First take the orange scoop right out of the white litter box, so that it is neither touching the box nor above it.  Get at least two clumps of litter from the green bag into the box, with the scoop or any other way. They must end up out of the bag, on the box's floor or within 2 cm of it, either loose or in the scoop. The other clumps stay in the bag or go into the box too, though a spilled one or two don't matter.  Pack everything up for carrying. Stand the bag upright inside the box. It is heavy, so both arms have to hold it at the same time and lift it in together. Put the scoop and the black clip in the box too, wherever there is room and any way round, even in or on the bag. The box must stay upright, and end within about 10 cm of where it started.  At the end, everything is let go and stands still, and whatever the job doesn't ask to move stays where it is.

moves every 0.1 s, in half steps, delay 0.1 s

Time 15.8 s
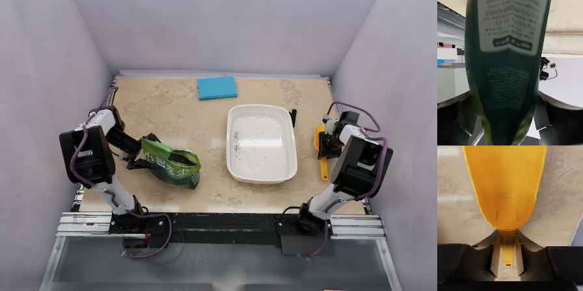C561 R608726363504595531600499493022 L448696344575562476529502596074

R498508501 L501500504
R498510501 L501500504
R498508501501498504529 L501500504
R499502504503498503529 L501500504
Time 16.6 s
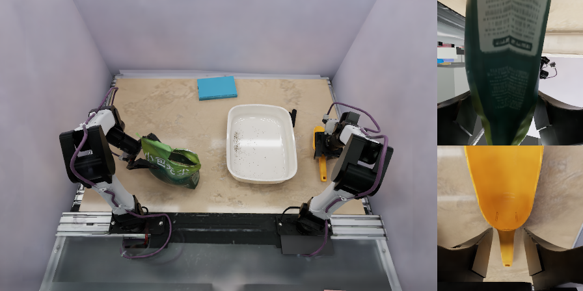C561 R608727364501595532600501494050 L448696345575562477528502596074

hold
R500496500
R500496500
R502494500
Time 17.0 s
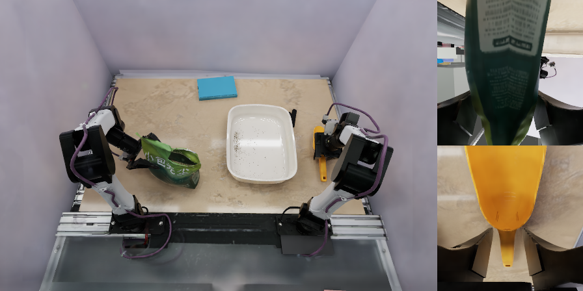C561 R608728363501595531600501494050 L448696345575562477528502596074

R502494500
R502494500
hold
hold
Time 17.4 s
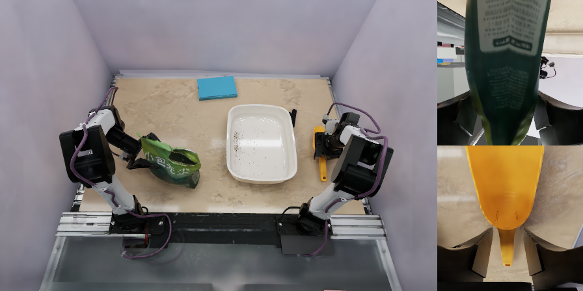C561 R608727364501595532600501494050 L448696345575562477528502596074

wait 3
R500484500 L502498499501502502490
R498468500 L507494497503502505490
R489432495498500500508 L517486498505506514490
R481398495500498498508 L528476496507508522490
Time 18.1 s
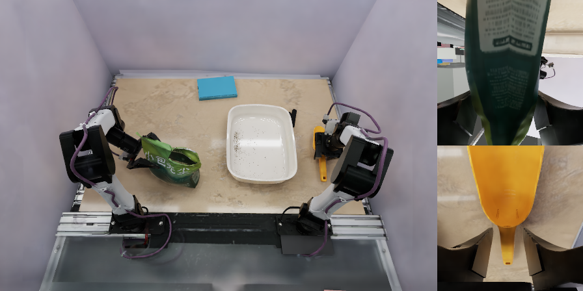C561 R608727363501595532600501494050 L448696345575562477527502596074

R450384484500494498517 L538466495512514529490
R419390467498490500512 L541462491513516534490
R386410444493486503510 L542462487514518536490
R374424431491486504500 L542464487514518538490
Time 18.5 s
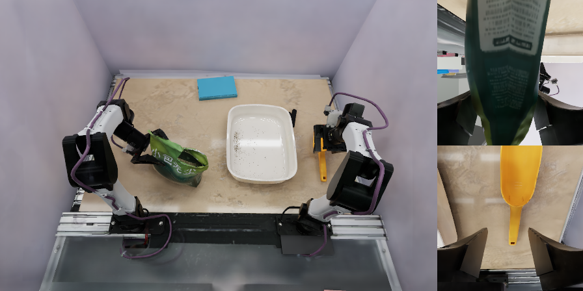C561 R602709362501593537600499499068 L455693346565572476534500594074

R378430426491488504500 L541468483516516539490
R381432421491488504500 L540470479516516539490
R386436416491488504500 L537474476516514539490
R389434414493488504500 L535476473516514539490
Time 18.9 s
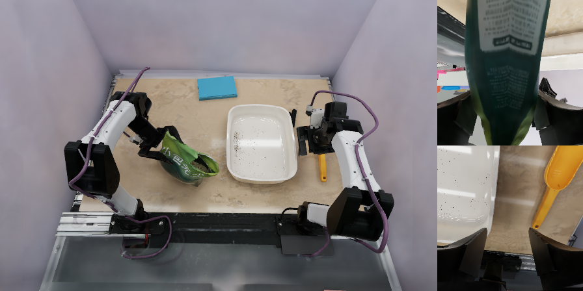C561 R582698353494592538599501513070 L464689346550583476544499590074

R393432413495490505500 L532478469518514539490
R395430414497490503500 L531482466519514540490
R399430413499490506500 L527484463521514540490
R401430413499490506500 L526488461521512540490
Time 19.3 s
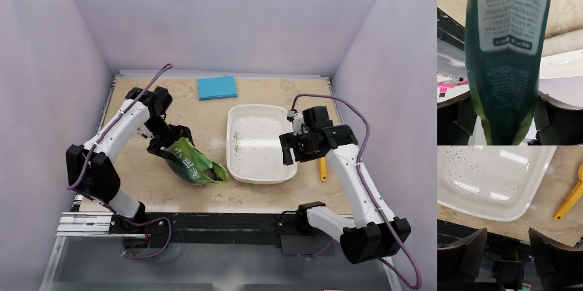C561 R563687341484591538596505528070 L472686343534592480553498585074

R407430414501492506500 L522492458523508540490
R411428415503492507500 L520494458525504541490
R415430416506494510500 L519500455527500543490
R419428417508494510500 L518502457527496543490
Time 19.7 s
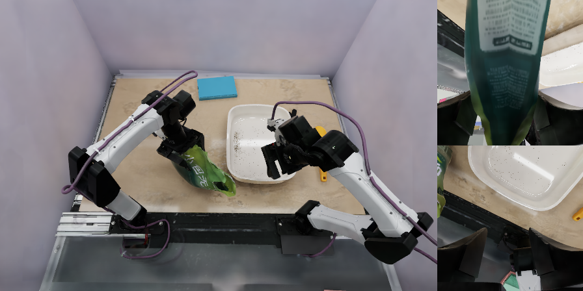C561 R547678328474589536590509543070 L479685338521597488559497581074

R418430421510496511500 L508504467522494536490
R415430426512498511500 L497504479517492531490
R403436442519506508500 L483504492511490523490
R395438457525510508500 L474502498508494520490
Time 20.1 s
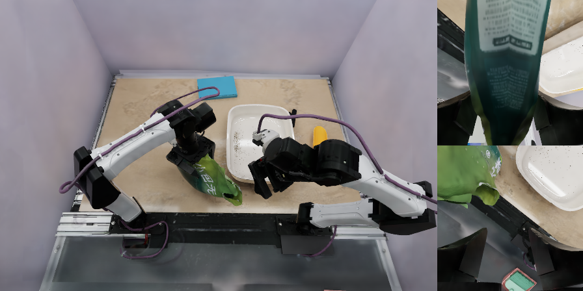C561 R531664310458584534579515560070 L487685332508600499560496580074

R387440490534520506500 L471502499506496518490
R387440517542528504500 L469502499505500515490
R412452535541530501500 L470502497505502515490
R437460539537526500500 L470502497505502515490
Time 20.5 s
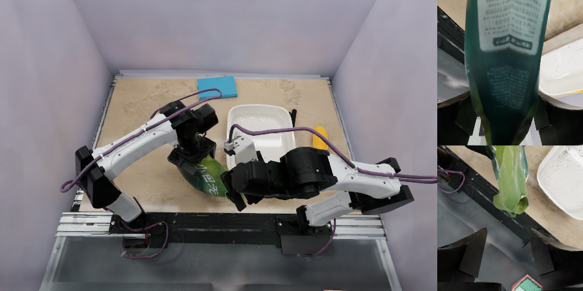C561 R512657304457580543579509561070 L487685332507600500557496582074

R473476535527520500500 L470502497505502515490
R492482527520516501500 L470502497505502515490
R500488518515512499500 L469502499503502515490
R499490514513510499500 L471502499503500513490
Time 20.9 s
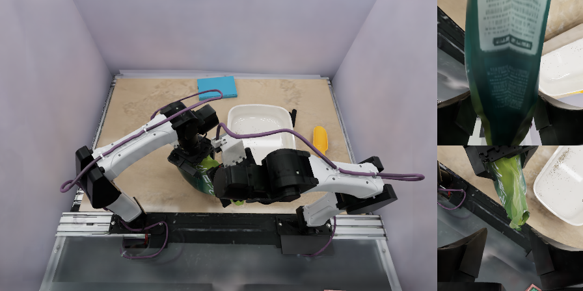C561 R507654307461575553583504556070 L487685332505600500558496581074

R497490512512508501500 L475500500502500511490
R493492511511506498500 L485500501503500507490
R494496509511504498500 L498498501
R496496507506504499500 L509496504501500494490
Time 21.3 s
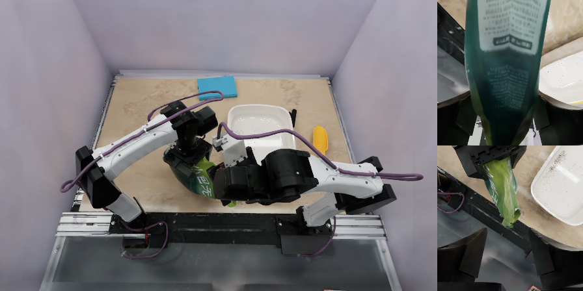C561 R507653308462574556584503554070 L482686331496600501558501581074

R501498504 L517496506502500490490
R503498503 L519496507501500488490
L519496505501500488490
L516496502500500490490
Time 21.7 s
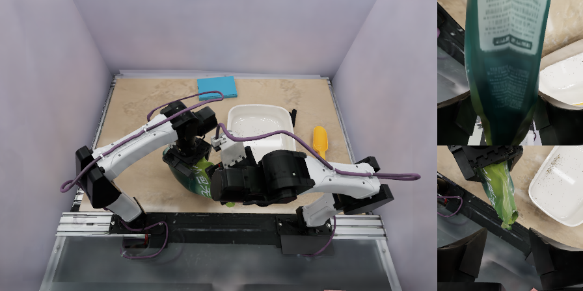C561 R507653309463573558585501553070 L482686331496600502558501581074

L511496498499502494490
L505498497
hold
hold
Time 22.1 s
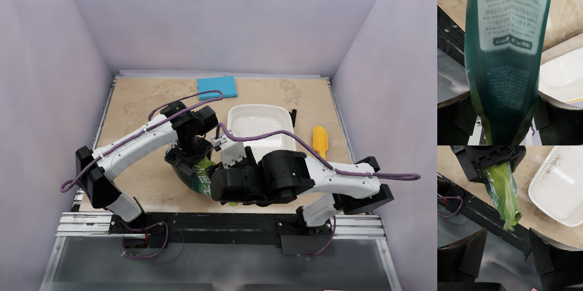C561 R507653309463572558585501553070 L484685332499600502558499581074

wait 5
R498504500496498499500
R496510501495498497500
R490524506487498493500
R486538509480496489500
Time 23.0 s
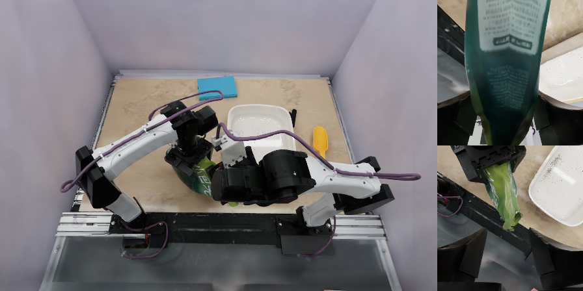C561 R507653309463573558585501553070 L484685331500600501559499581074

R478552515475496486493
R472564514469494482493
R467568509470492481491
R464570506469490482500
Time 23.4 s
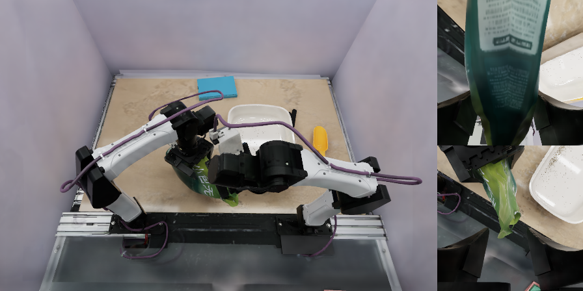C561 R507656312466579552586503551064 L484685331500600501559499581074

R469560501473490485500
R473548500478490489500
R480532497485492492500
R482524496489494495500
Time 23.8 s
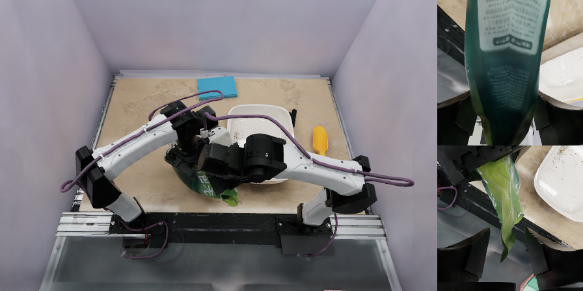C561 R504663313472587541585503553060 L484685331500600501559499581074

R486520499493496496500
R487518501495496497500
R487518503495498497500
R487518503495498497500
